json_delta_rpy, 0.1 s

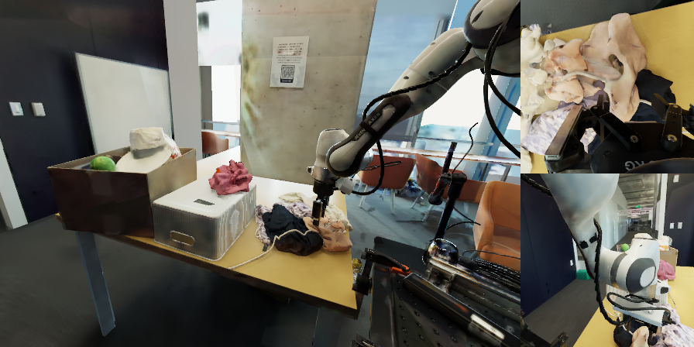R 536 -303 96, -1 3 -100, -3 100 3, 78. Camera 379 427 503, 48 -82 -31, -85 -52 5

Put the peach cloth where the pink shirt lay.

{"arm": {"position": {"x": 0.2, "y": -0.2, "z": -2.8}, "grip": 0.87}}
